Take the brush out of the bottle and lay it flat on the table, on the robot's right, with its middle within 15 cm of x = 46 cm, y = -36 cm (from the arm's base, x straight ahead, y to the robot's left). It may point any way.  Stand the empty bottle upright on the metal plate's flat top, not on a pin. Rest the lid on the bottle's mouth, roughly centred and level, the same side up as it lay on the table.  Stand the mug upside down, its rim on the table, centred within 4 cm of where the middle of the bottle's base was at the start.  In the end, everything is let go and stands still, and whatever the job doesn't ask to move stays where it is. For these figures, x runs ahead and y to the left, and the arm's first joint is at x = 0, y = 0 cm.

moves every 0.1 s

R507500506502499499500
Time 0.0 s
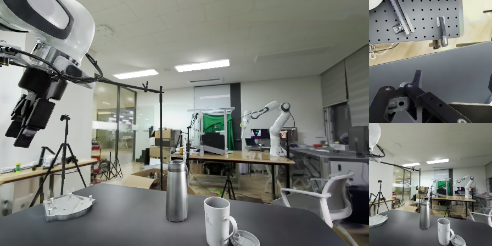C496 R409512327470595490417480552085e410417219

R515500511504497499500
R530499523509494497500
R545499533512492496500
R560499544515489495500
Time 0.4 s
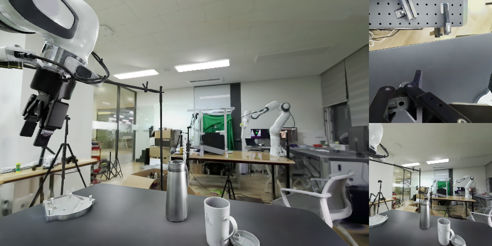C496 R416512333473596497414478546085e411416221

R569498551517487494500
R574497556518486494500
R576497558519486493500
R578498559519485493500
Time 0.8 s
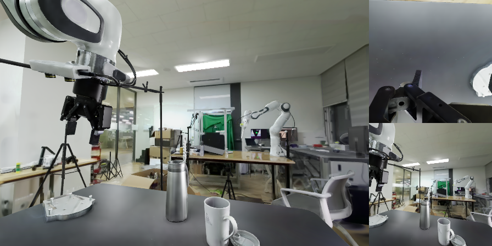C496 R435511348478597514408475530085e414412229

R578498559518485492500
R579498559518485492500
R579498560518485492500
R577499562519485493500
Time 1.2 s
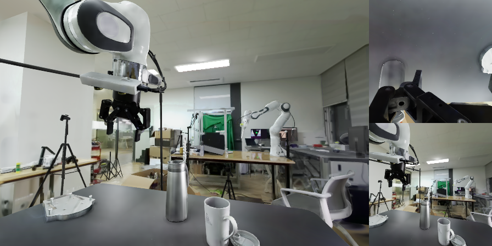C496 R457510362483594531403478512085e421408241

R575499564520485493500
R574499565520485493500
R575499566520485492500
R576499566520485492500
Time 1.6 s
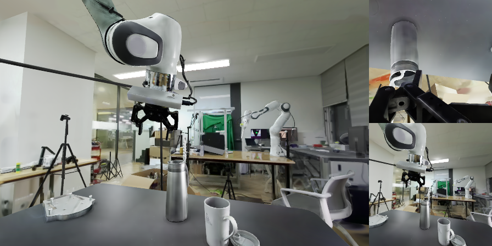C496 R477509378482586547402482494085e429406257

R578499567520485491500
R575499564518486491500
R569500560517487492500
R558499554514488493500
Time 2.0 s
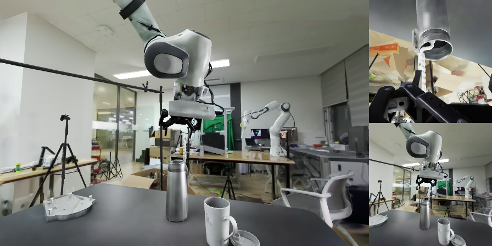C496 R495509391482578559402491482085e434408274

R551499547513489494500
R541498537510491495500
R533497529509493497500
R523496520506495498500
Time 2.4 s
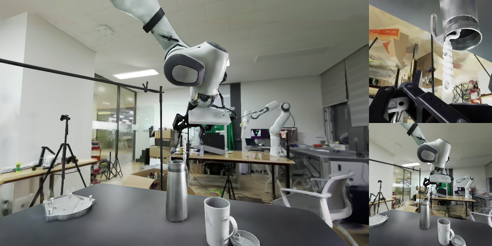C496 R507509401480573565404498473085e439413288

R514495514504497499500
R509495510503498499500
R506494508503498500500
R505494507503498500500
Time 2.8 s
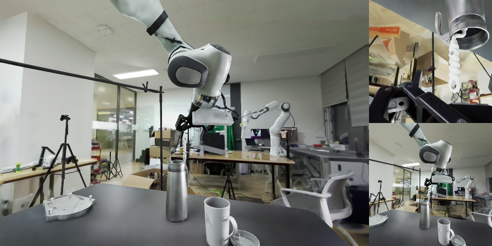C496 R508509403480573566404499471085e440414290

R504495506503498500500
R505496505
R504498503
R502500502
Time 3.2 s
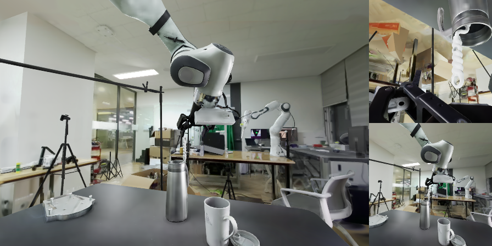C496 R510508404479571567405500470085e440414291

hold
hold
hold
hold
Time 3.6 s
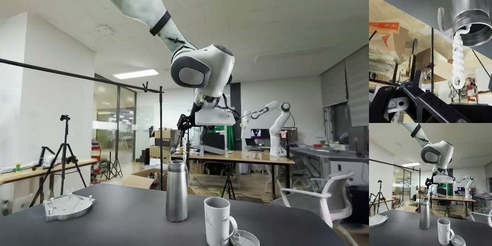C496 R510508404479571567405500470085e440415291

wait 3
R496501501
R492503504
R487508508500501500461
R483513512500501500461
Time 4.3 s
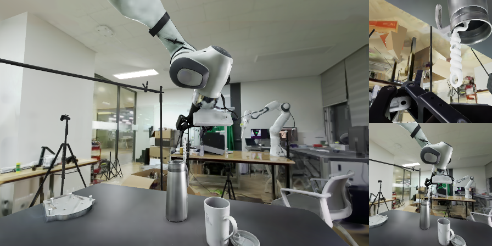C496 R507509406477570568405499469077e440415292

R483520515499501499464
R484526518499501498474
R489527518499502498483
R493526518499502498493
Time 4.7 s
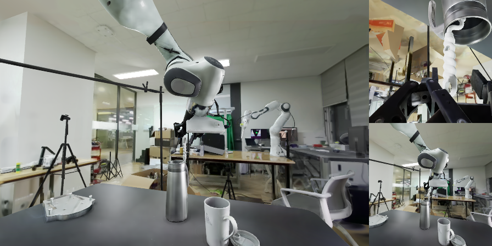C496 R502513411476570568405498469045e440416295

R497522516499502497500
R500518516499501497500
R501514514499501497500
R502511512499501497500
